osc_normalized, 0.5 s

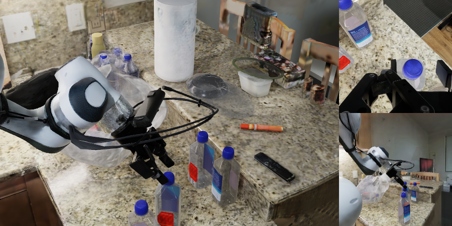R 452 40 193, 46 -45 -76, -69 -73 2, 61. Camera 60 -622 886, 43 71 -56, 86 -52 0

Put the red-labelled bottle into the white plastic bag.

[0.026, -0.023, -0.067, 0.000, 0.000, 0.000, -0.27]
